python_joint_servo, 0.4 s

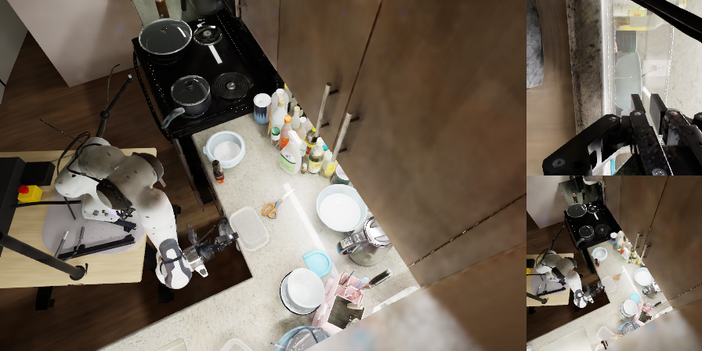R joints -28 48 -18 -125 116 80 -74, 544 -217 34, 89 45 1, -1 0 100, 15. Camera 629 -678 1432, 3 47 -88, 100 -7 0
arm.servo_j([-0.483, 0.838, -0.319, -2.173, 2.029, 1.401, -1.300])
arm.gripper.move(0.015)

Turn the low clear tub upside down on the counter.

arm.servo_j([-0.480, 0.846, -0.315, -2.159, 2.039, 1.416, -1.288])
